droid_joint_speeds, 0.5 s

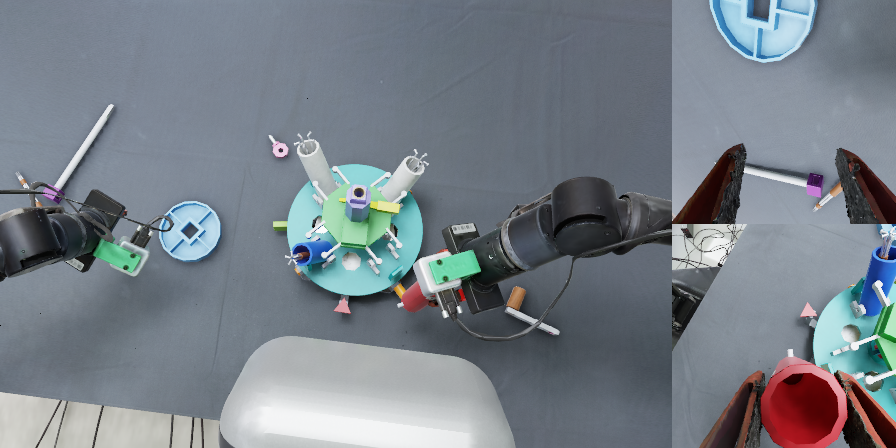R joints 42 135 -50 18 -58 -33, 303 -90 244, -23 55 -80, 92 39 0, 34. L joints -27 102 -45 31 71 54, 363 387 138, 34 -1 -94, -84 45 -31, 47. Camera 159 23 1027, 26 3 -96, 10 -99 0

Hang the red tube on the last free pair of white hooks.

[-0.02, 0.01, 0.00, -0.08, 0.01, -0.14, 0.76, 0.10, -0.02, -0.08, 0.13, 0.01, 0.20, 0.42]
